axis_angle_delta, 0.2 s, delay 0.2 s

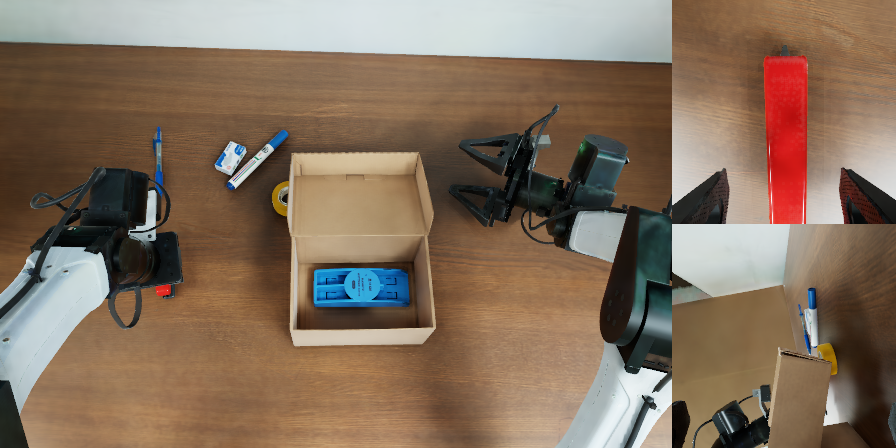R 473 -187 90, 40 91 -13, -20 -6 -98, 98. L 318 258 58, 29 5 -95, 20 -98 1, 52. Camera 58 6 811, 40 -1 -91, 3 -100 2

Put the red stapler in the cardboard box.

right position: 0.0 0.0 0.0; rotation: -0.67 -0.47 -0.57 0.1; gripper: 9.8
left position: 0.3 0.2 -2.9; rotation: 0.07 0.74 0.67 1.4; gripper: 5.2
